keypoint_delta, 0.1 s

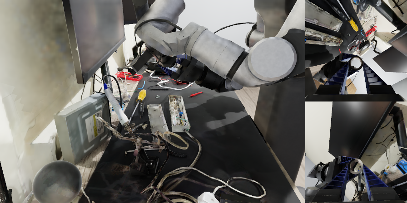R 33 198 811, -90 -42 -11, -42 78 46, 44. L 30 196 805, 2 57 82, -64 -63 45, 43. Camera 406, 0 41 91, 100 1 0

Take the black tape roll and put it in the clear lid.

R500500500482534520519466480 L500500500490490507510510493
